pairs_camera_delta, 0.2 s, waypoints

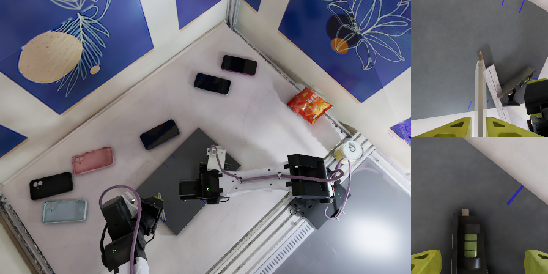R 35 103 946, 6 -30 95, 100 5 -5, 50. L -144 206 819, 26 -23 94, 31 -90 -31, 7. Camera 999, 0 -29 -96

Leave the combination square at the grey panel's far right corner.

R: position x=-10 y=-2 z=+10 rotation rx=+4.5 ry=-1.4 rz=+0.5 grip=+1 | L: rotation rx=-0.1 ry=+0.0 rz=+0.1 grip=-7
